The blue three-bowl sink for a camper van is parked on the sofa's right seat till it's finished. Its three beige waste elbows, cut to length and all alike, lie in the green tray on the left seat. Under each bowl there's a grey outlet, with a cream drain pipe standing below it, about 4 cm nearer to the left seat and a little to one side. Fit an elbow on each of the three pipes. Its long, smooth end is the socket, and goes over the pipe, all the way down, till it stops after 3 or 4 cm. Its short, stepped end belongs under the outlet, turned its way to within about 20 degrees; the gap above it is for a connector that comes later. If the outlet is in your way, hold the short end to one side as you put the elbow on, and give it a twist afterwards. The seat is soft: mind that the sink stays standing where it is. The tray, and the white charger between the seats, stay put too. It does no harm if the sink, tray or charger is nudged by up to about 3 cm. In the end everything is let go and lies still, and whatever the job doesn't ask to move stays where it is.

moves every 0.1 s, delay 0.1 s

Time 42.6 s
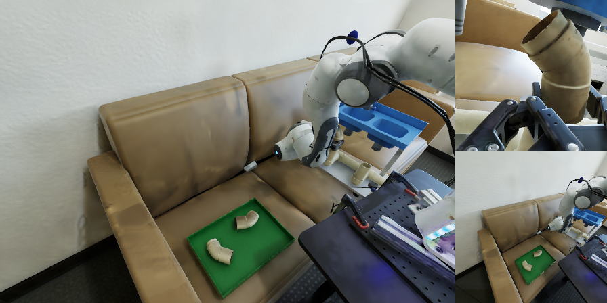C541 R645652458593504538537470412050e588541379

R504516512499497498490
R502514509499497499490
R502511508500497499490e511511507
R501508507e510507507
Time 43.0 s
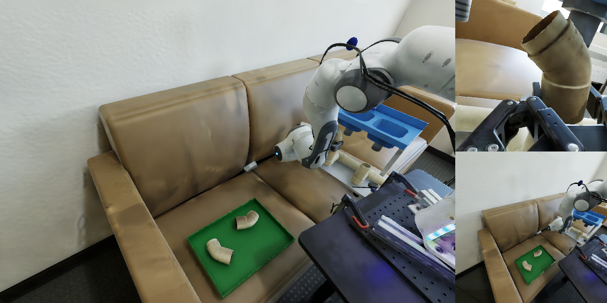C541 R646655460592503538537467413050e590545380

R501506507
R501506506
R500506506
R500506505
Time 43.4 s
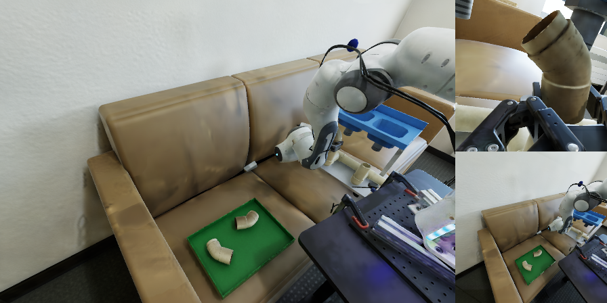C541 R646655461592503539537467413050e591546380

R501505504
R501504502
R501502501
hold
